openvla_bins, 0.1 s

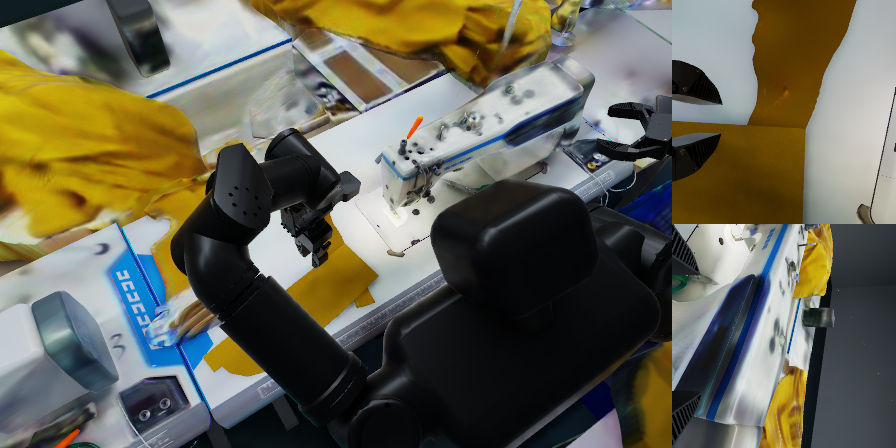R 556 -210 1113, -84 -26 48, 48 -77 43, 94. L -53 72 1141, 0 53 85, 68 62 -39, 27. Camera 1053, 0 -53 -85

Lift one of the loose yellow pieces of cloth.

128 128 128 128 128 128 255 129 129 130 128 128 128 71
